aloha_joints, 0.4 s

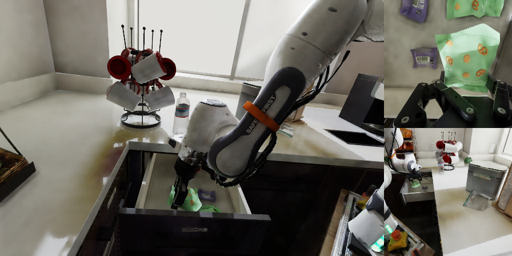R joints 38 32 -3 -124 8 169 -18, 498 348 -95, 16 14 -98, -72 70 -1, 74. Camera 172 682 369, 60 -69 -41, -71 -69 12
[0.656, 0.565, -0.044, -2.172, 0.135, 2.948, -0.316, 0.84]

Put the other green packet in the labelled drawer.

[0.600, 0.718, 0.011, -2.100, 0.141, 3.043, -0.356, 0.72]
